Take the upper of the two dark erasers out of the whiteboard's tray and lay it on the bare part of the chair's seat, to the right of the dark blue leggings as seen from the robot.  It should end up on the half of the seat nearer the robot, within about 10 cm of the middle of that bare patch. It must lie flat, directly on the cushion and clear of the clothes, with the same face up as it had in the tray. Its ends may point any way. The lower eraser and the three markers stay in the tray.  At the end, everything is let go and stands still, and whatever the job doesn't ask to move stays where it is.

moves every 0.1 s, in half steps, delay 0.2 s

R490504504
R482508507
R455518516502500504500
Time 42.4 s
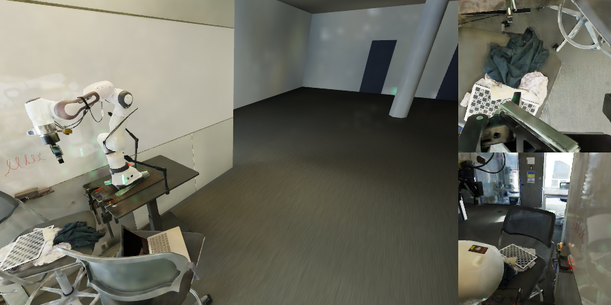C525 R266647518514599493567485428088e307577633

R429528523504500506500
R431526520504500506500
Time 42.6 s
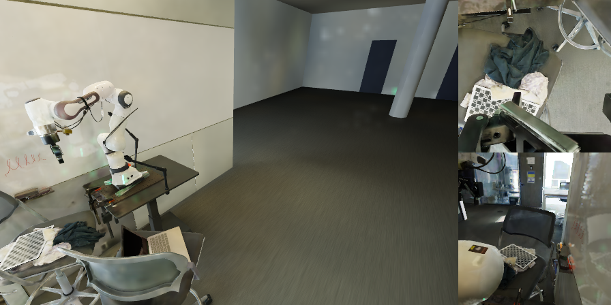C525 R266648519514599493567485427088e307576633

R423530521504500508500
R417532523506498510500
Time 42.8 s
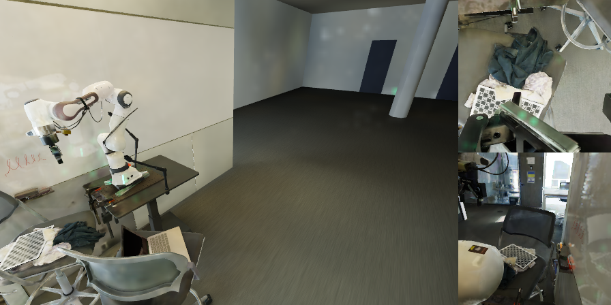C525 R262649521513599494567487427088e307576633

R409534525506498512500
R403536529505498514500
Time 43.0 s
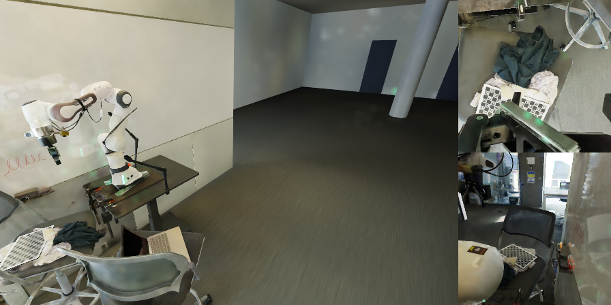C525 R258651522512599495567488426088e306576632

R399538528507498514500
R401538528507498514500
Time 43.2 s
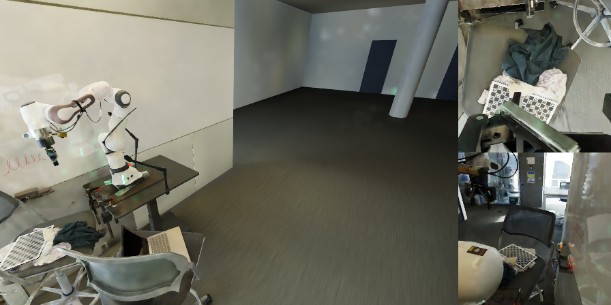C525 R252654524510599497567491426088e305575630

R401538528507498514500
R401538528509498514500
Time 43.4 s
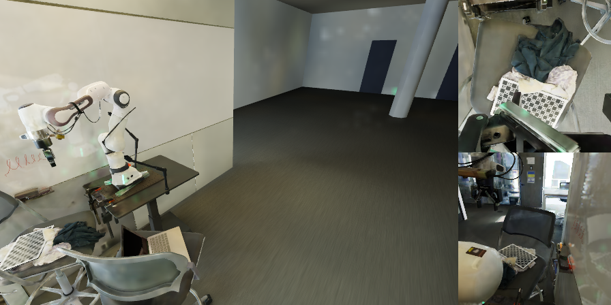C525 R245656527507600499567494426088e305575629

R403538531509498516500
R401538530509498516500
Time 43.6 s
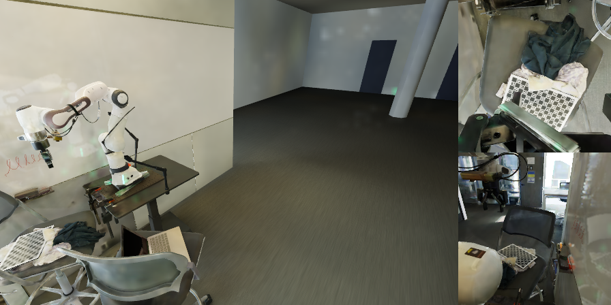C525 R239659529504600501567498426088e303574627

R401538530509498516500
R401538530509498516500
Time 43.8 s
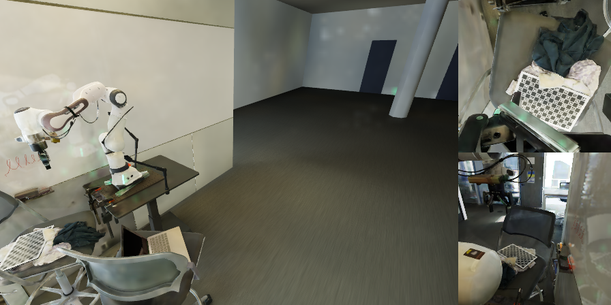C525 R233662531501600504567502426088e302574624

R401538530509498516500
R401538530511498516500
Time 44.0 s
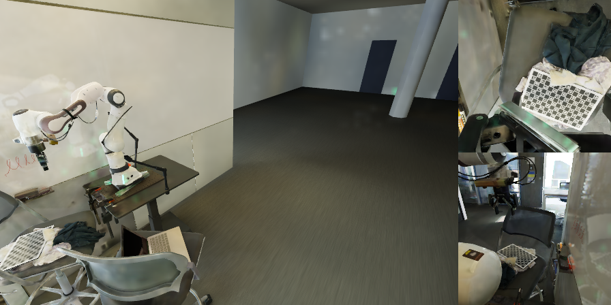C525 R226665534498600506567506426088e301573622

R403536531511498516500
R401538530511498516500
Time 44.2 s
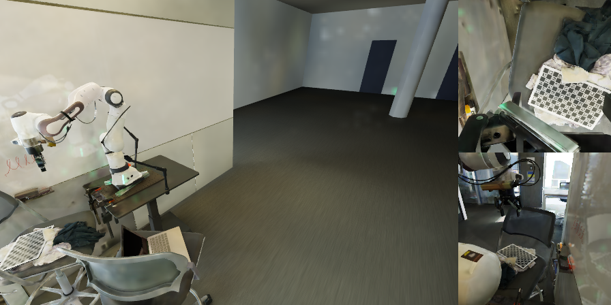C525 R220667536494599509566510426088e299573620

R399538530511498516500
R401538528509500516500
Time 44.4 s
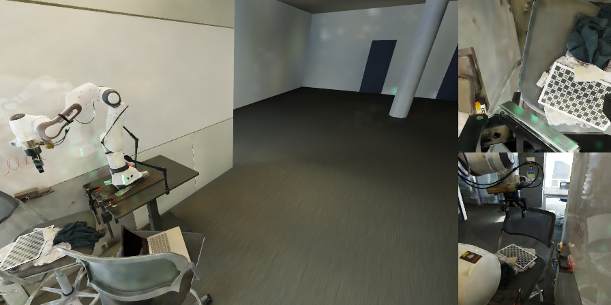C525 R214670538491599512566515426088e297572618

R401538528509500516500
R401538526509500516500
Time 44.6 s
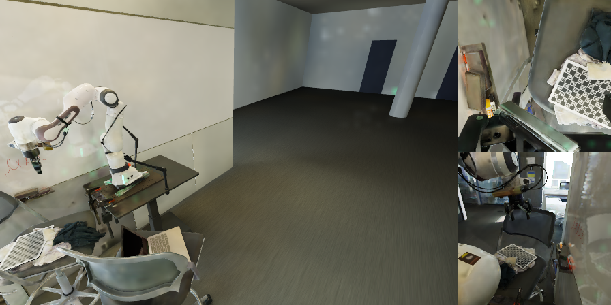C525 R207673541487598515565519427088e294572615

R401538526509502516500
R401538524509502516500
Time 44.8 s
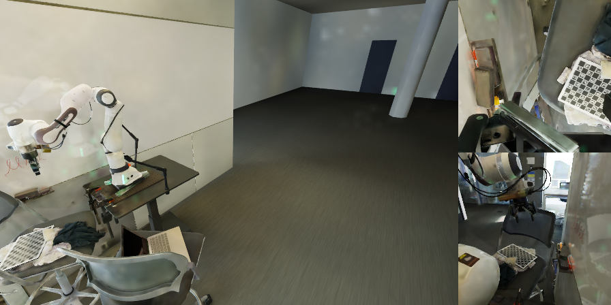C525 R201677543484597517565523428088e292572613

R399540524509502516500
R399540524509502516500
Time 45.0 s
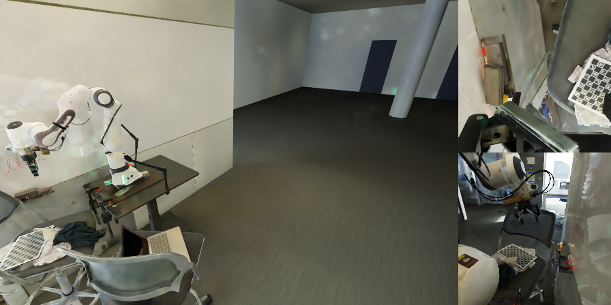C525 R195680546481596519564527428088e289572611

R399542524509502514500
R399546524507502514500
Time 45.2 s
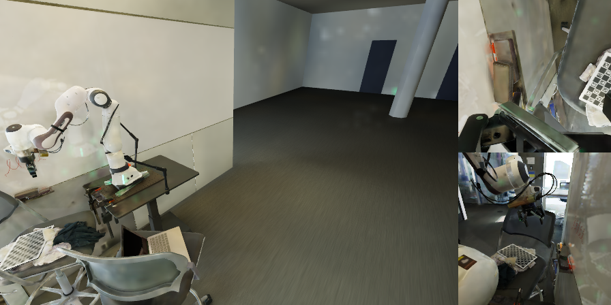C525 R189683548477595522563531429088e285572608

R401546522507502514500
R401550522507502514500
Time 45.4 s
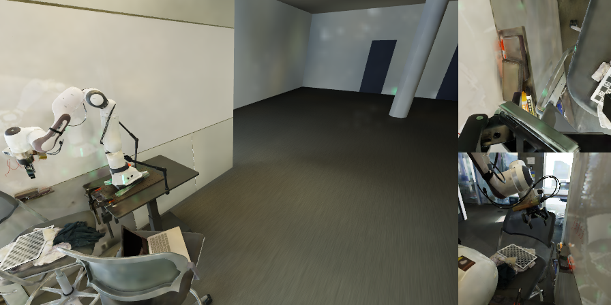C525 R185685550475594524562534430088e282572606

R403552523506502512500
R405552523506502512500
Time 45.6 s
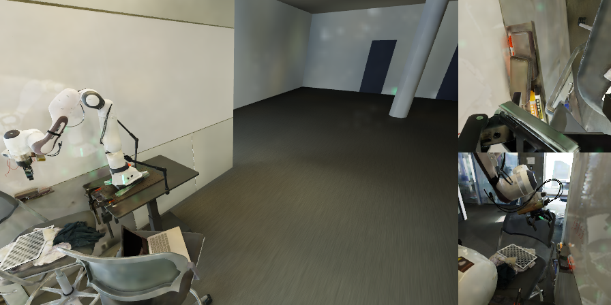C525 R178690553472592526561538430088e277573603

R405556525504502510500
R409556523504502510500
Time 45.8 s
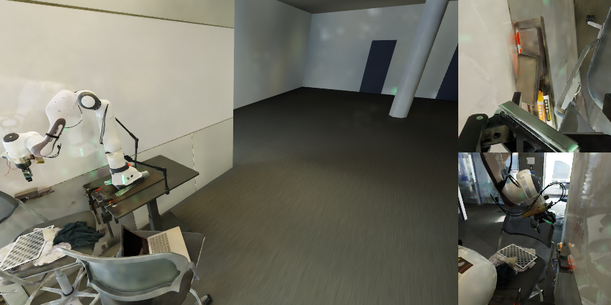C525 R172694555470591528560541431088e272574601

R417552519502500508500
R431540514502500508500
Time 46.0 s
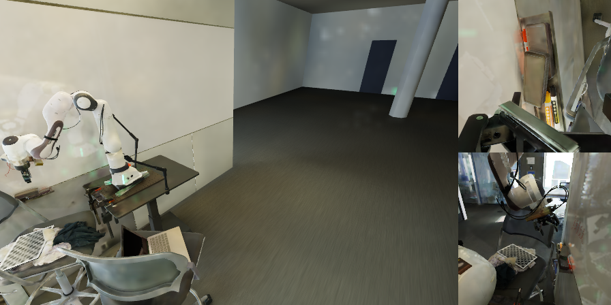C525 R167698558469590530559543431088e267576599

R442534510500500506500
R450526506
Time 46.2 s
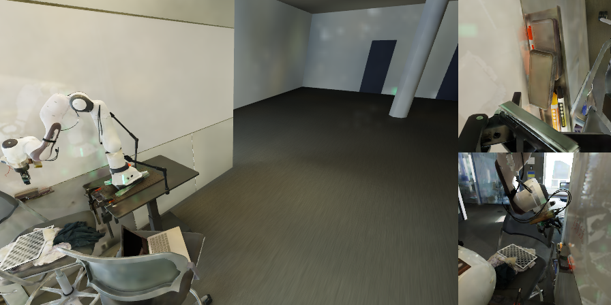C525 R162702560468590531558544432088e263577597

R454522506
R458520506
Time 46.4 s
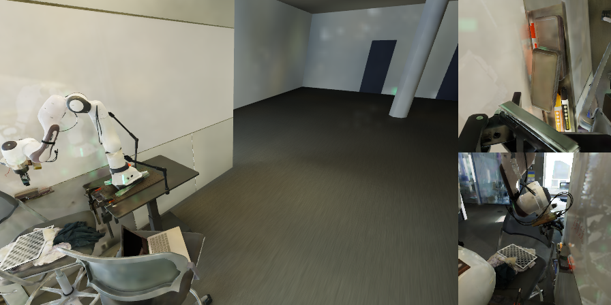C525 R160705561468590531558544432088e260579596

R462516505
R464514505
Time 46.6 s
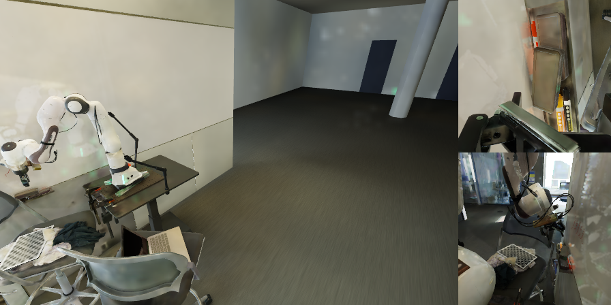C525 R158707561468590531558544432088e258580595

R466512503
R466512505
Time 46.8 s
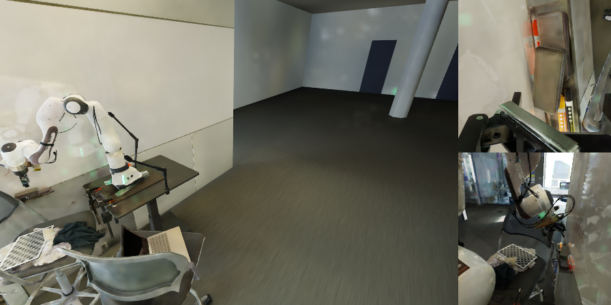C525 R156708562468590531558544432088e257580595

R468512505
R470508503
